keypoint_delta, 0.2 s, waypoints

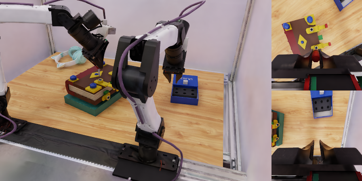R 146 438 811, 18 82 55, 95 -1 -31, 20. L -149 417 896, 48 78 41, 65 0 -76, 21. Camera 623, 0 52 86, 100 0 0

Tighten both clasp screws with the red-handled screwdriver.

R500500500496500502504500499 L499508499490499515517499484
